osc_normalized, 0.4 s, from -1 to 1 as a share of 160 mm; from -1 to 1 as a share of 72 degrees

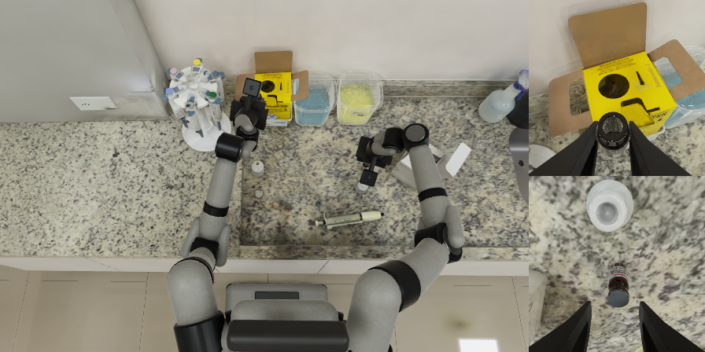R 499 -279 70, 5 -3 -100, 30 95 -1, 39. L 621 65 226, 83 -27 -49, -32 -95 -1, 25. Camera 15 27 1242, 35 2 -94, 1 -100 -1

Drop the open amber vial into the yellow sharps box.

[0.006, 0.012, -0.036, 0.001, -0.001, -0.004, 0.15, 0.104, -0.027, -0.029, -0.001, 0.004, 0.000, 0.68]
